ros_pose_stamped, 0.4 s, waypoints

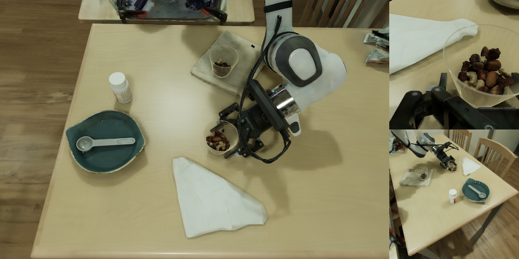R 680 158 18, 36 -79 -50, -91 -42 2, 79. Camera 946 76 641, -45 2 -89, 1 100 2
pose: {position: {x: 0.6801, y: 0.1579, z: 0.0183}, orientation: {x: 0.734, y: -0.461, z: 0.417, w: 0.274}}
gripper: {position: 0.0790}

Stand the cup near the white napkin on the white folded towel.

pose: {position: {x: 0.6782, y: 0.1581, z: 0.0232}, orientation: {x: 0.732, y: -0.464, z: 0.420, w: 0.270}}
gripper: {position: 0.0795}
